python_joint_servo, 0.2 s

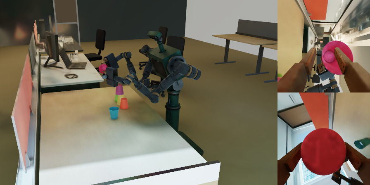R joints 159 -129 75 108 -4 -84 -84, 625 -87 346, 78 60 -18, -34 15 -93, 60. L joints -138 -129 98 -108 -35 76 -48, 654 11 317, 42 -91 3, 3 5 100, 30. Base. Head 12 49. Camera 1090 1967 882, -33 -88 -34, -94 35 0
right.servo_j([2.770, -2.249, 1.309, 1.882, -0.066, -1.466, -1.458])
right.gripper.move(0.060)
left.servo_j([-2.412, -2.243, 1.709, -1.884, -0.609, 1.328, -0.829])
left.gripper.move(0.030)
base.move(0.000, 0.000, 0.000)
head.move(0.201, 0.849)

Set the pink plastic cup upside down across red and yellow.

right.servo_j([2.770, -2.246, 1.308, 1.882, -0.064, -1.466, -1.455])
right.gripper.move(0.055)
left.servo_j([-2.412, -2.243, 1.709, -1.884, -0.609, 1.328, -0.831])
head.move(0.200, 0.847)
